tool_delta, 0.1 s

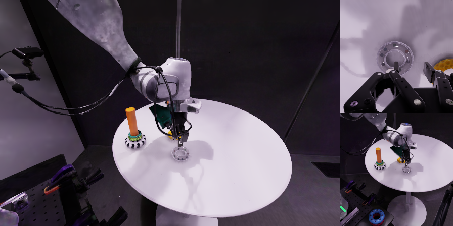R 30 394 452, 0 100 -1, -41 1 91, 46. Camera 454, -1 48 88, 100 1 0

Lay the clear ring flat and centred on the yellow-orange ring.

R500501501500500500499
